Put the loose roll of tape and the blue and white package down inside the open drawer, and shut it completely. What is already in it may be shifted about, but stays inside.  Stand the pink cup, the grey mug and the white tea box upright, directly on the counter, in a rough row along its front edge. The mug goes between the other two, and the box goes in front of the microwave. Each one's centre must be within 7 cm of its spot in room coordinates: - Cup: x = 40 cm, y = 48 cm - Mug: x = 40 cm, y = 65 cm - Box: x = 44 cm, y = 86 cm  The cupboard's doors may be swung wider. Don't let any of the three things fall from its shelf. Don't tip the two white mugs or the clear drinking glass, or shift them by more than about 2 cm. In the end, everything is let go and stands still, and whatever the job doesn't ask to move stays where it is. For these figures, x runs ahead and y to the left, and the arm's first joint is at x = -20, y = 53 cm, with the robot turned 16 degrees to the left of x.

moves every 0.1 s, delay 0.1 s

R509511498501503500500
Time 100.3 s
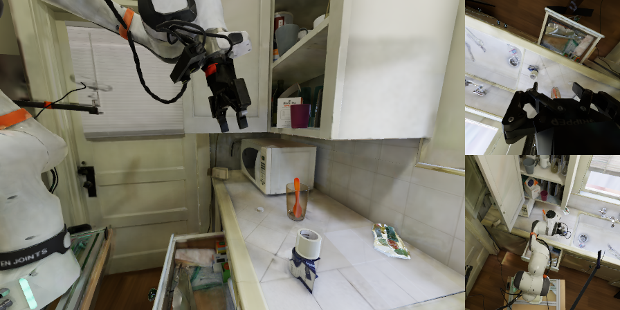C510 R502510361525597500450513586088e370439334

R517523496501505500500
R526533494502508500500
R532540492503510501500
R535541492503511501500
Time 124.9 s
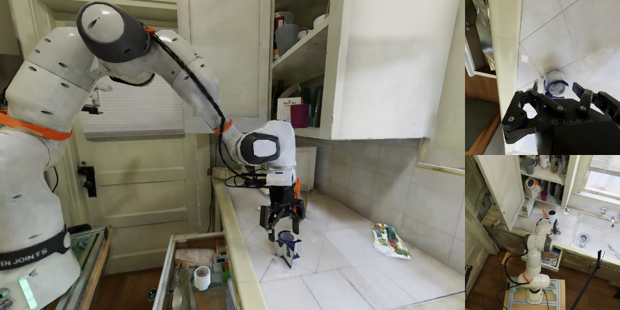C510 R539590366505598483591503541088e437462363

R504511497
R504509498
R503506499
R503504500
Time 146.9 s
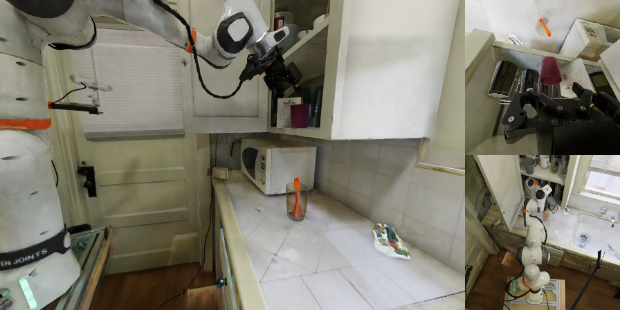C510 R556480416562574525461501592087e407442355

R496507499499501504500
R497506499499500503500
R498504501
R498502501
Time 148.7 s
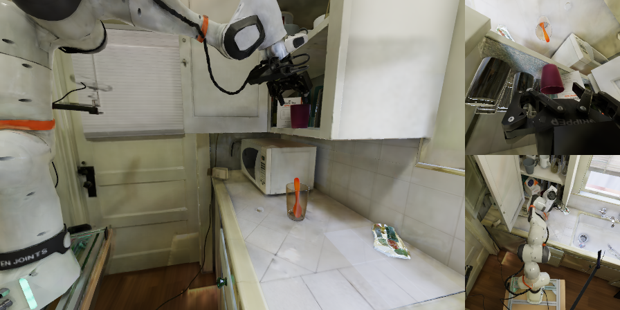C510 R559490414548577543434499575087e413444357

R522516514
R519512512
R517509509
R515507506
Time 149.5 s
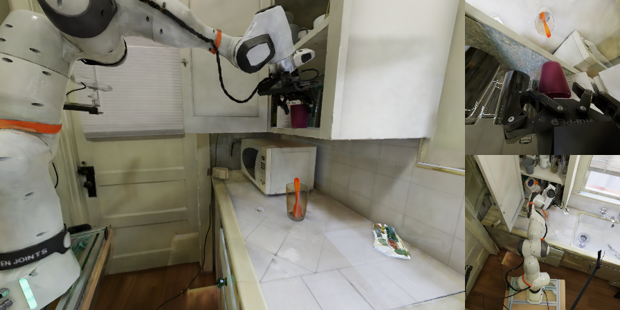C510 R566496421547577543432500573087e421449362

R510505501
R508503500
R507502498
R506500497
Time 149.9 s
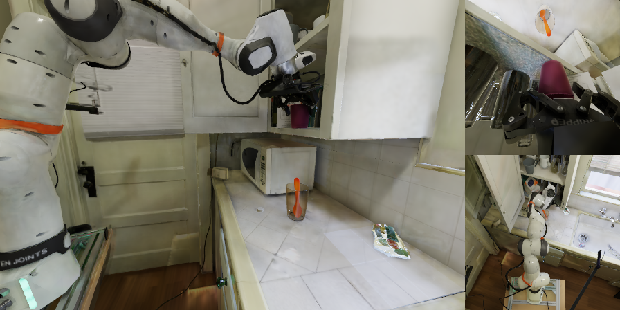C510 R567497422547577543432500573087e422450363

R505500497
R504500497501501500460
R503501497501501500460
R502501498500501500460
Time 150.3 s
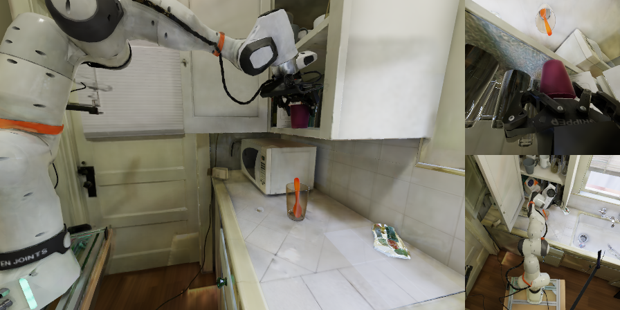C510 R568497421547577543432500573074e423451363

R502501500500500500460
R501501501500500500460
R501501501500500500460
R500501500500500500460
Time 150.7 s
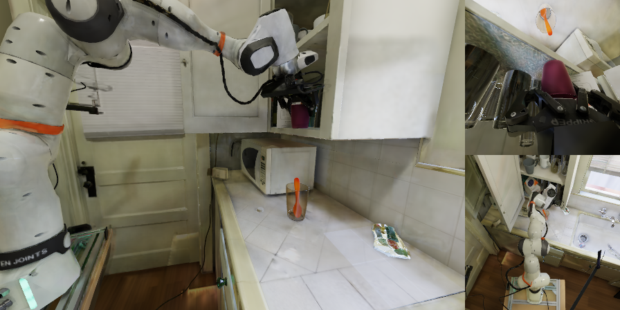C510 R569497421547577544432500573071e423451363

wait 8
R491492496
R482483491500501500490
R469483484500502500490
R456485477
R447491471499503500490
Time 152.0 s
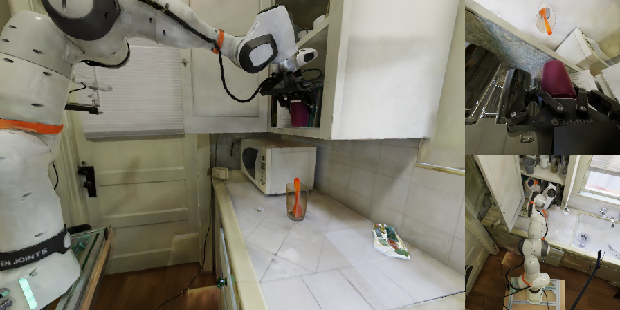C510 R566494419547576544432500573071e420449360

R454495476499504500490
R451498476499504500490
R450500475499504500490
R446500473500505500490
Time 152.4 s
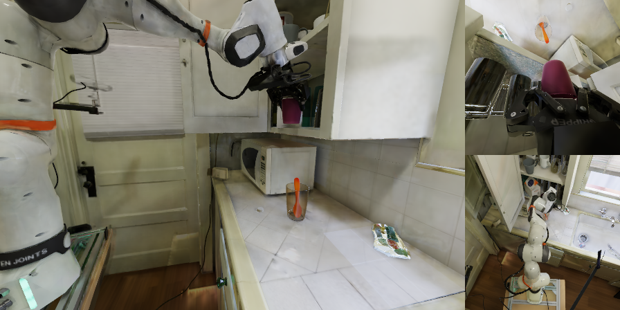C510 R555493413548577543433500575071e410443354

R455500478500504500490
R453502476500505500490
R453506474500505500490
R450509471500506499490
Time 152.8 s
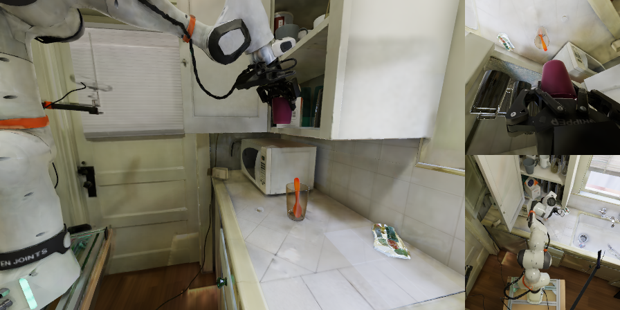C510 R545493407549577541436500577071e400440347

R458507478500505499490
R462514477500507499490
R466521474500509499490
R468529469500511499490
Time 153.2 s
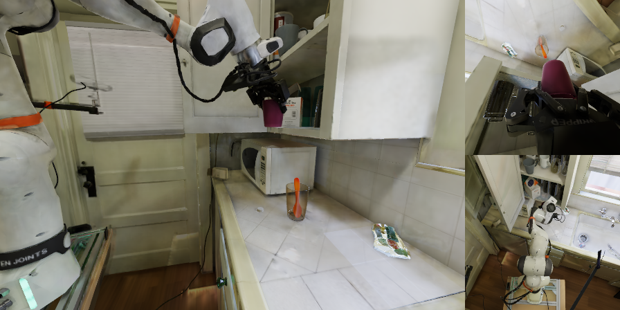C510 R537497400551577538440500580071e392438341

R474523476500508499490
R479526477500509499490
R485529478501510498490
R488536475500512498490
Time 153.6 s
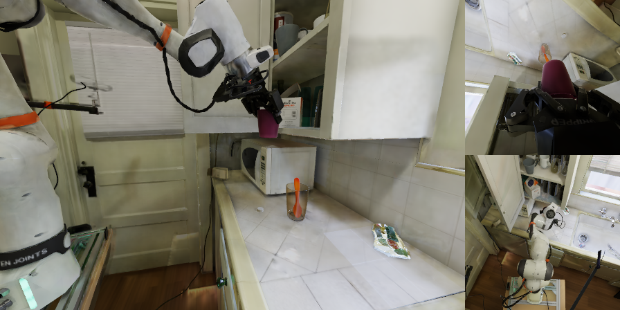C510 R533505393554577534447499585071e388438339

R489529481500509499490
R491530482500509499490
R494531482500510498490
R496537479500512498490
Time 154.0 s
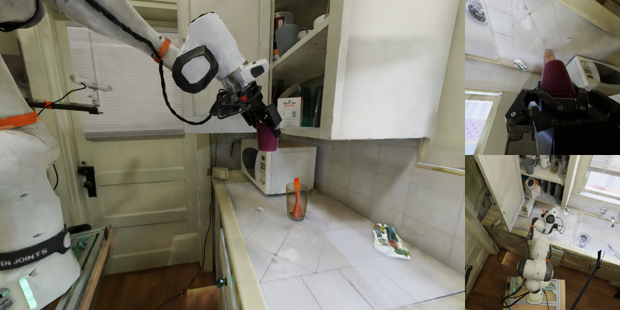C510 R532515387556577529455499589071e388438339

R496530484500509499490
R497532484500509499490
R498533483500510498490
R498538480500511498490
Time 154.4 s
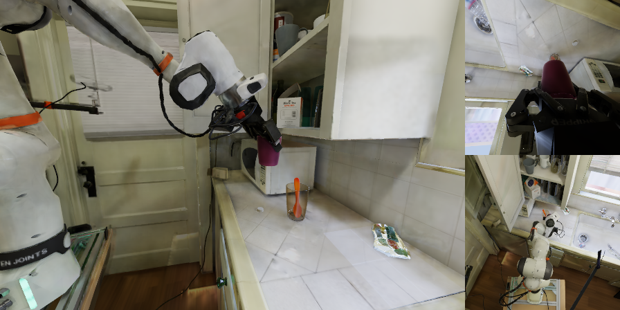C510 R532525381559577524464499593071e391438341

R497531486500509499490
R498532487500508499490
R499533486500508498490
R499537483500509498490
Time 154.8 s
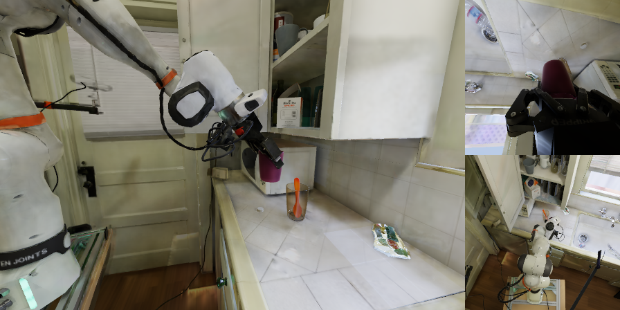C510 R533536375561578518472500596071e396439344

R498530488500507498490
R499532489500507499490
R500533489501507498490
R500538486501508498490
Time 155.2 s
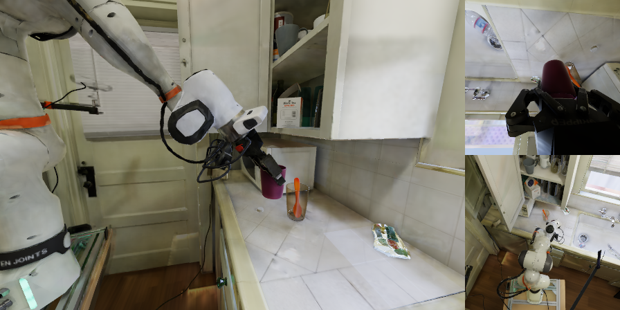C510 R534547370562578512480500598071e403440346

R499530490501506498490
R500532491501506499490
R501533490501507498490
R502537486501508498490
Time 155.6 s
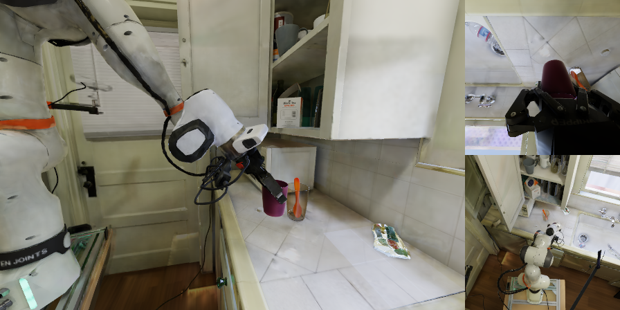C510 R534558366562578508486501599071e411443349

R502529489501506498490
R502531490501506498490
R503533490502506498490
R504535491502506498490
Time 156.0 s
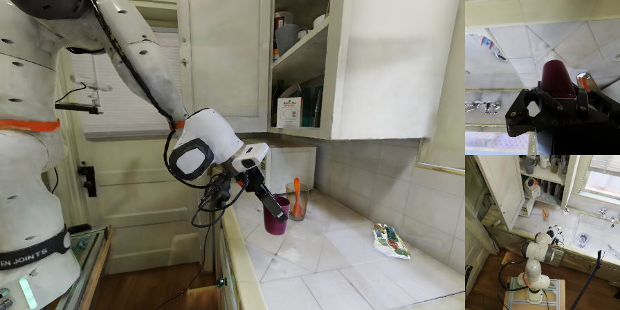C510 R534569361563578504492501600071e419447352

R505528494502504498490
R505526500502502498490
R506521504502501497490
R505518506502500497490
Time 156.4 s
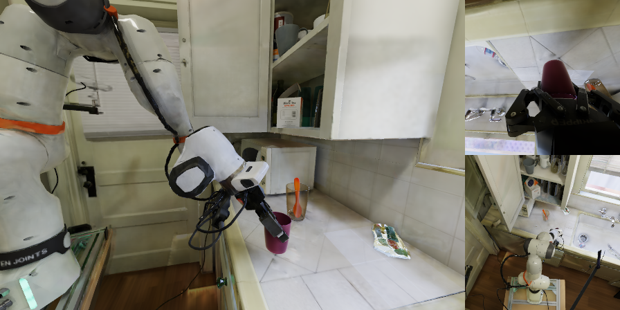C510 R535579357562578501497502600071e427451354

R504516507502500498490
R504513508
R504509508502499498490
R503506507502499497490
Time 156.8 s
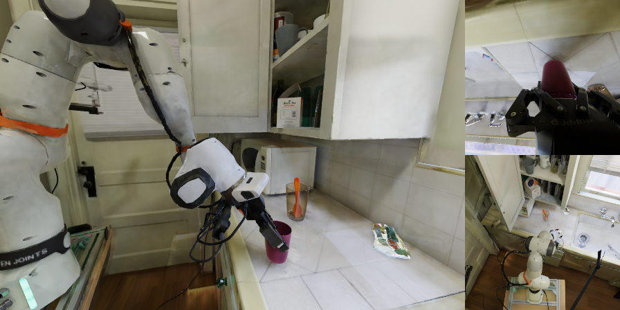C510 R535585357562578500497502600071e432455355

R503504507502499497490
R502504507502499497490
R502504508502499498490
R502502508502499498490
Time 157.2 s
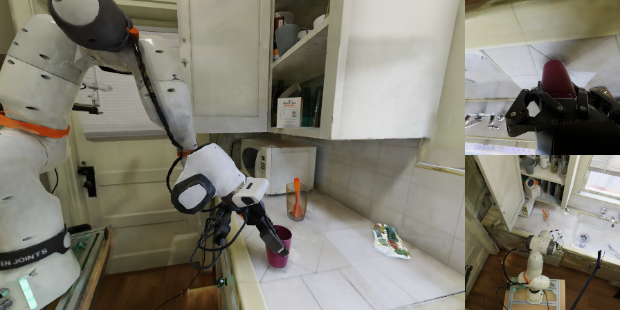C510 R535587357563578500497502600071e434457356

R502500508503499498490
R501500508502499499490
R500500507
R500500507
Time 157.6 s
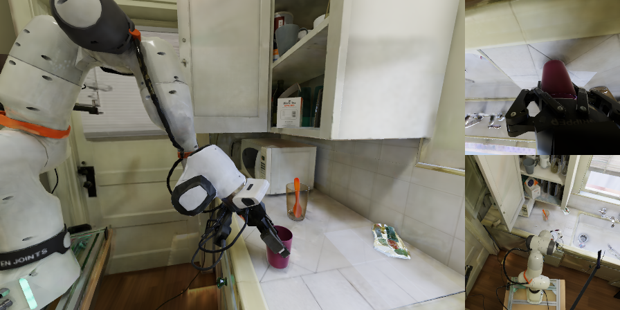C510 R536587357563577500497502600071e435457356

R499500507
R499500507
R499500504
R499500502
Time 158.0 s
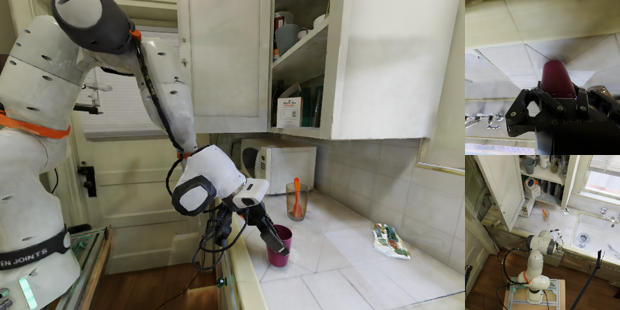C510 R536587359564577502497501600071e435457356

hold
hold
hold
hold
R499500499500500500517
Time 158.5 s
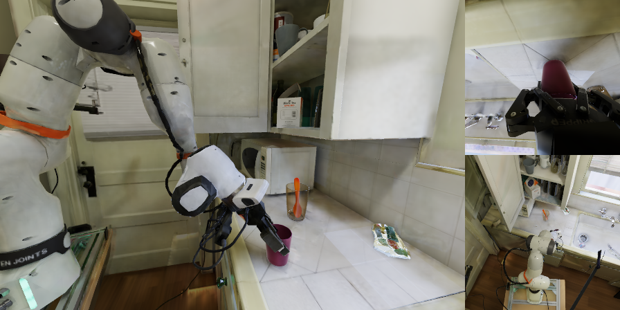C510 R536587359564577502497500600071e435458356

R499500499500500500517
R499500499500500500517
R499499499500500499511
R500497499
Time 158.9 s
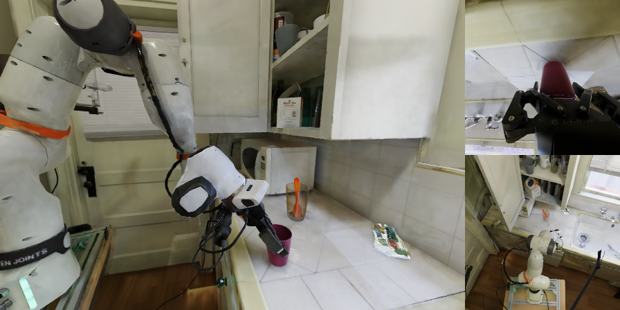C510 R536588359564577502496500600088e435458356

R500496499
R500497499
R499498499
R499498499
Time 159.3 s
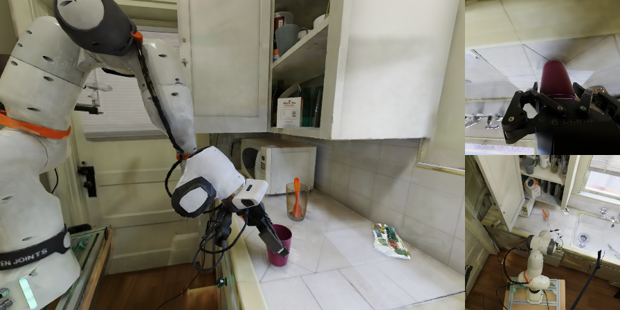C510 R536588359564577502496500600088e435458356

hold
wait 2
R491489500
R483479500
R475467500
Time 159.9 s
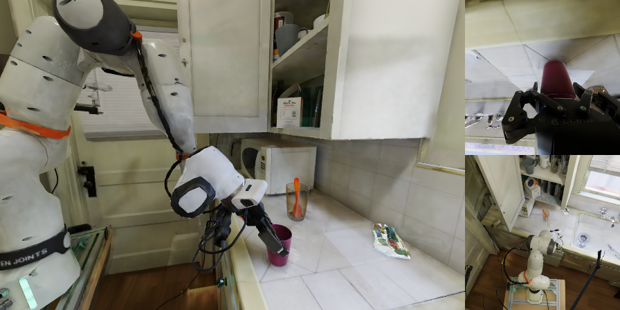C510 R535587358565576502497500600088e433456355

R469458502
R470447508500496502500
R471440514499493504500
R478433520498490506500
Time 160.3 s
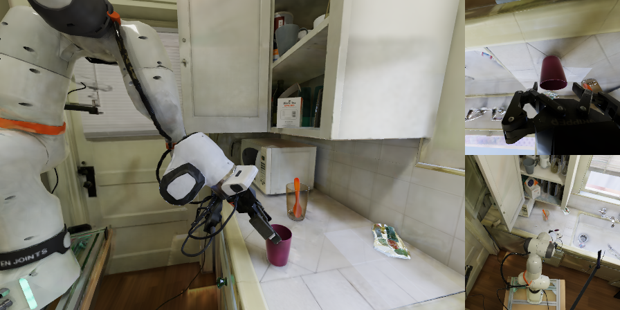C510 R529574360566575504495499600088e421448353

R483428524498487506500
R486427531499485506500
R488428533499484505500
R493429532499484504500
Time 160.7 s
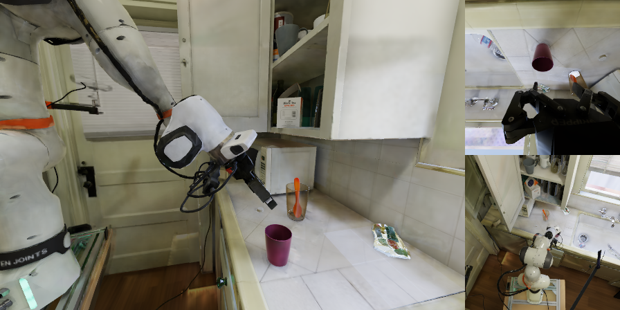C510 R527553368562578511483499599088e403440347

R498430532499484502500
R503432536500483500485
R506435542501482498485
R510438546503482496488
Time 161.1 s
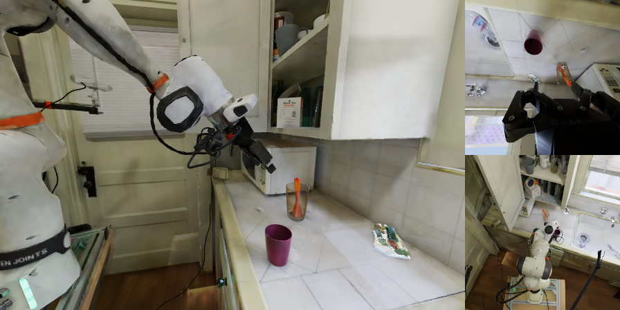C510 R527532377561577520469500595075e390438341

R512440549504482495500
R515442552505481494500
R517443553506481493500
R519443555507481492500
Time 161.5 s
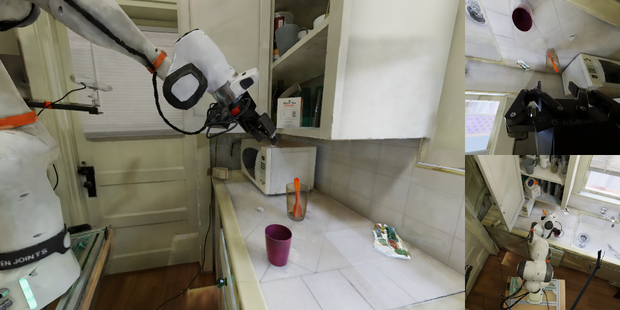C510 R531514390563571533455499589072e387438337

R520443556507480491500
R521443557507480490500
R522443558506480490500
R525444560507478490500
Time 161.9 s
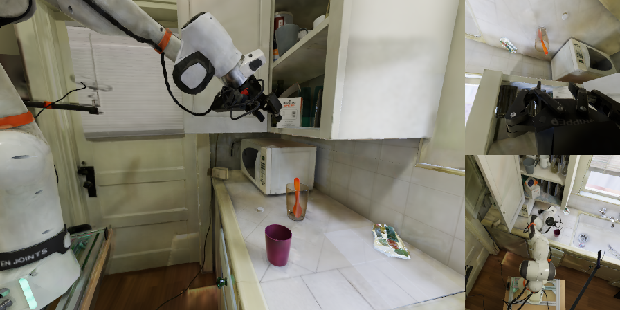C510 R536497403563561549440498580072e391438336

R527445562507477490500
R530447562507475490500
R533449562507475490500
R534452562507474490500
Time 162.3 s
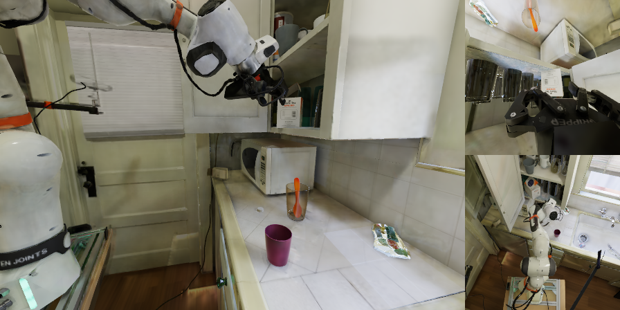C510 R542483416554551566424496565072e397439340

R535454562507474489500
R528466550504480491500
R521478539501487492500
R513488529500493494500
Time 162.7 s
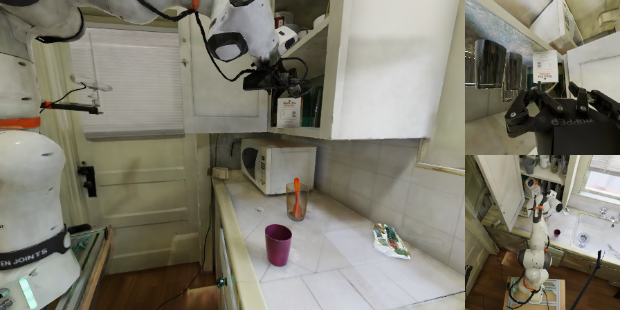C510 R549474426544544578414497550072e404441350

R507491523500495495500
R503491518501495496500
R502490516502495497500
R502492513502496498500
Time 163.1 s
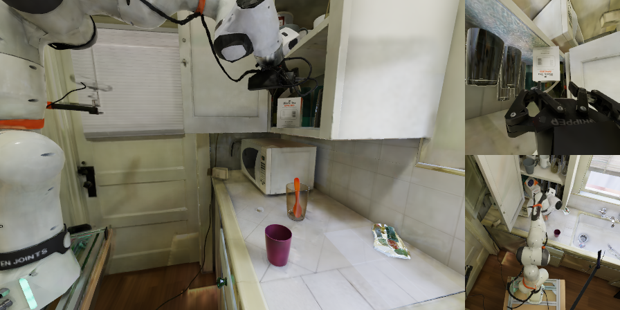C510 R550473430543543579412499548072e407442354

R502496508
R502500504
hold
hold
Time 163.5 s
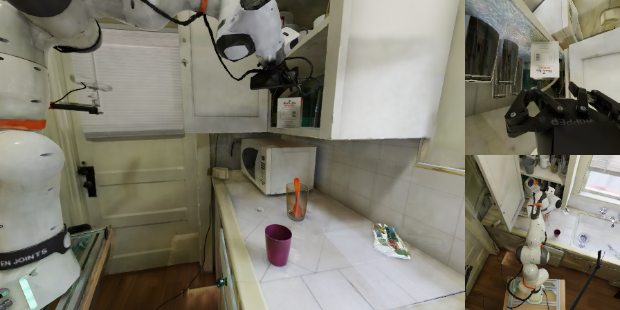C510 R551472432542542580411500546072e408442356

hold
R498499499
R498499499
R498499500
R498499500
R498499500
R498499500
R498499500
R498499500
R498499500
R498500500
R498500500
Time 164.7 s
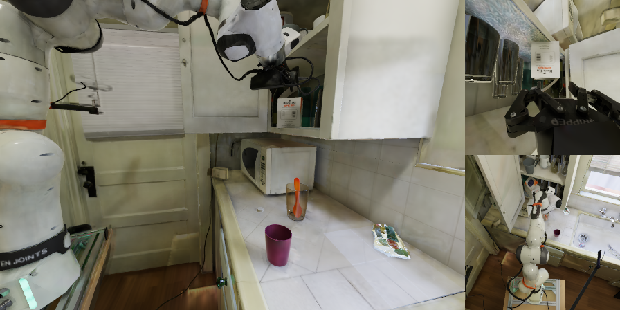C510 R551471432542542580411500546072e408443356

R498501500
R498502500
R498502500
R503503510507500496500
R508504519514500493500
R514506525516500491500
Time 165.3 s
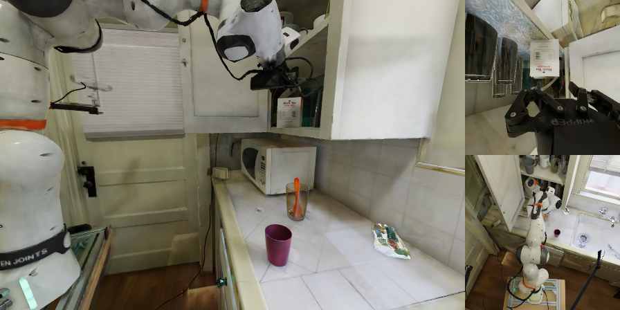C510 R551470434542535584411498545072e408443357

R519510527514501490500
R522510526508502493500
R522508526503501495500
R521503525500501497500
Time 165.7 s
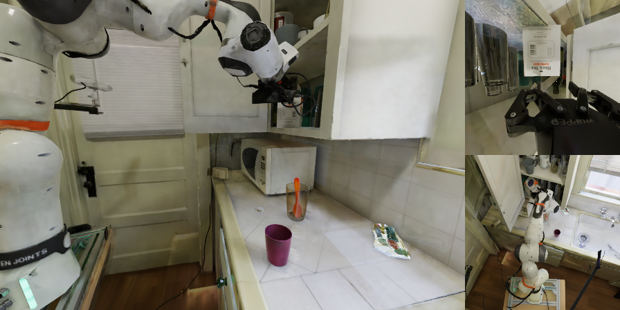C510 R553473442544521587411497545072e411445361

R521500526499501497500
R513500522499501497471
R505502518499501498471
R499503511499502499460
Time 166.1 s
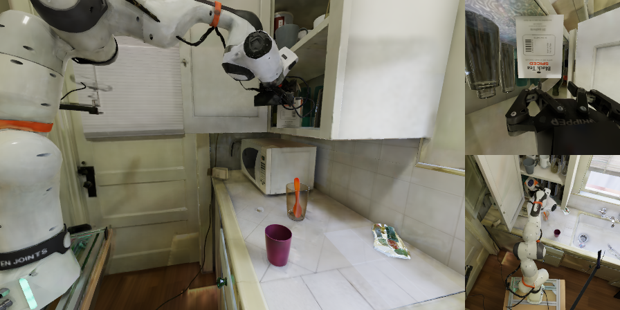C510 R554472449543520588410498544059e413446365

R497502505499503499460
R496502502499503499465
R496501501499503499468
R497502499499502499477
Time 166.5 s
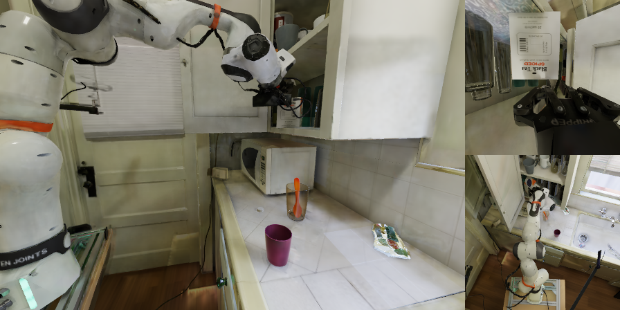C510 R553472451543520588410498544021e412446365

R498503499499502499480
R499504498498502499489
R499504499498502499493
R499504499498502499500
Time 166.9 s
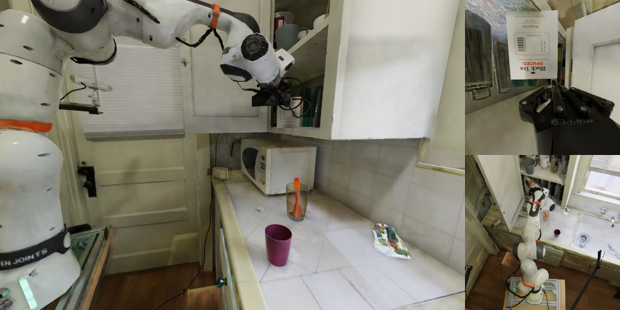C510 R553472450544520588411498545002e412446365

R495503499498506499500
R493502498499510499500
R493502498499509499498
R492503497500510500498
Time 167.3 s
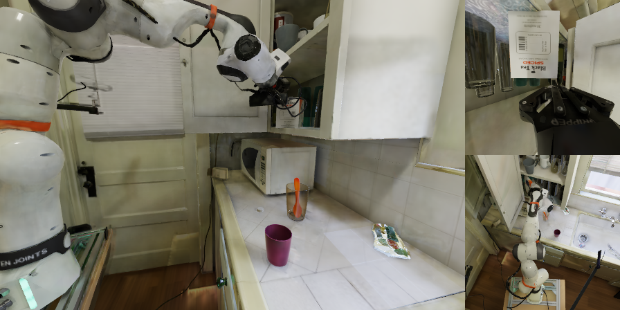C510 R552472451550521584414500551002e410445364

R492503496500511500498
R494503496500508500498
R495503498500505500498
R498503497
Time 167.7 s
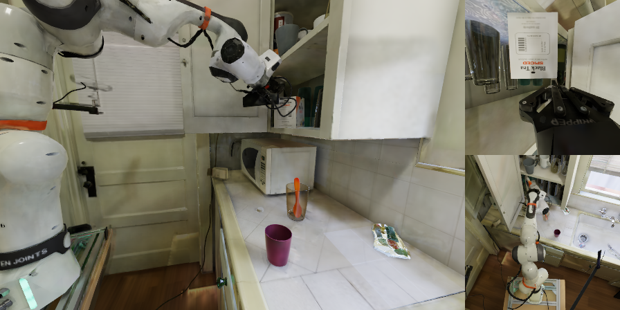C510 R550472450557521579419500559002e407444363

R501502497
R501502497
R501502498
R501502499
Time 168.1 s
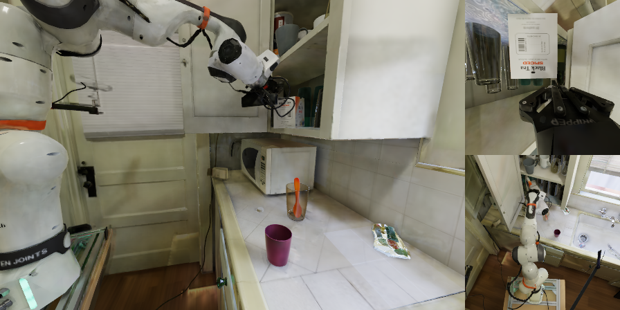C510 R550472450558521579420500559002e407443362

R501502499
R502502499
R502502499
R502502499
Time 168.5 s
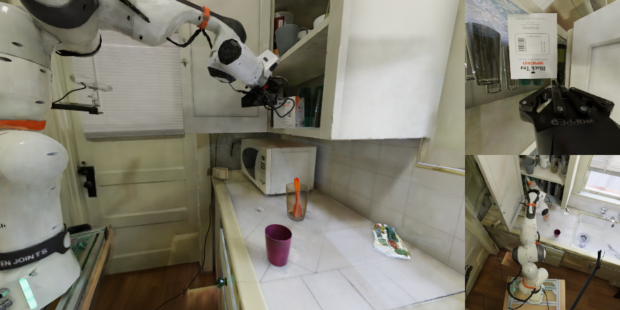C510 R550472450558521579420500559002e407443362

R502502499500500500514
R502502499500500500513
R503505501494500504511
R504504504488500508500
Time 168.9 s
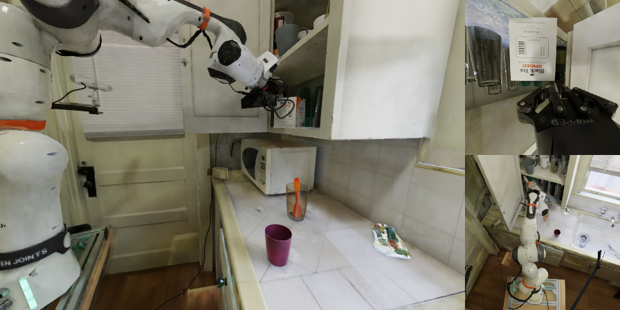C510 R550474449558522578420501560015e407443362

R505505506484500512500
R507505509482501515500
R509507510484502514500
R509509511486501512500
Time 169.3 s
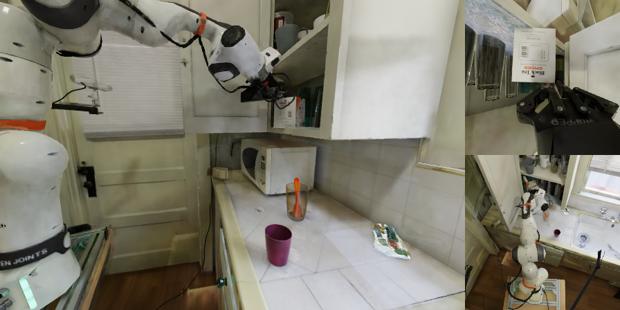C510 R550476449554542573419502559015e407444363

R509510510488501511500
R508511509489501510500
R508513509488501511500
R507514508488501511500
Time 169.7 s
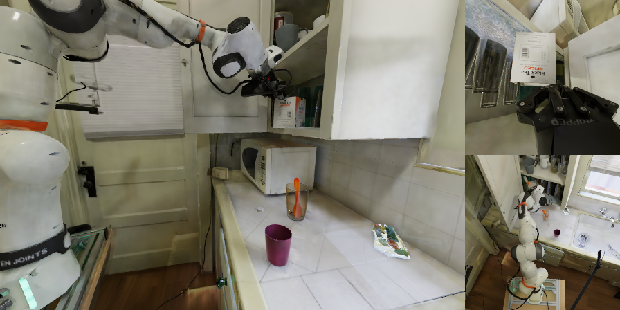C510 R551478451550553568419501559015e409445366

R507512507490501509500
R507508505493502506500
R506506503495502504500
R504504502496501504500
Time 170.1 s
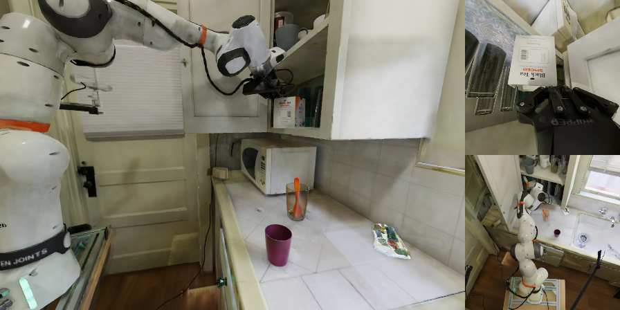C510 R552480452548558566419501559015e410447369

R503504501497501504485
R502503501497501504485
R502503502497501503488
R501502503498501503500
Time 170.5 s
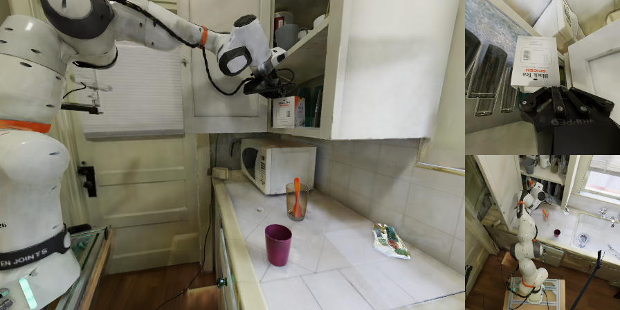C510 R552480452547561564419501559000e411447370

R500502503
R500502502
R500502501
hold
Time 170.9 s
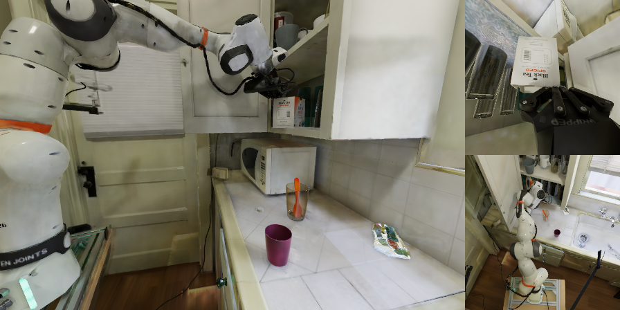C510 R552480452547562563420500559000e412448371

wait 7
R493491494
R487481488
R477478478501501500500
R467475470502502499500
R462476467503502499500
